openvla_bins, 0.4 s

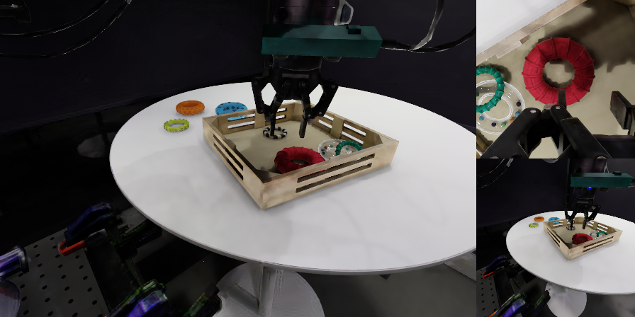R 91 -51 445, -2 85 52, -100 -6 6, 51. Camera 267, -1 -85 -52

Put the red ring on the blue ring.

128 128 128 128 128 127 148
